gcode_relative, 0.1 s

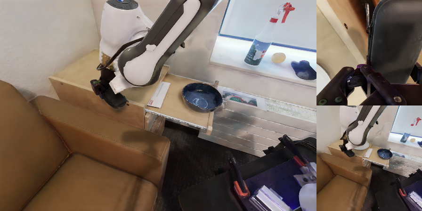R 580 435 85, 25 24 -94, -41 90 12, 55. Camera 83 430 492, 65 -28 -71, -34 -94 5

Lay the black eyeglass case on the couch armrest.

G91 G1 X-9.8 Y8.0 Z-4.6 A0.0 B0.0 C4.1 S14.7
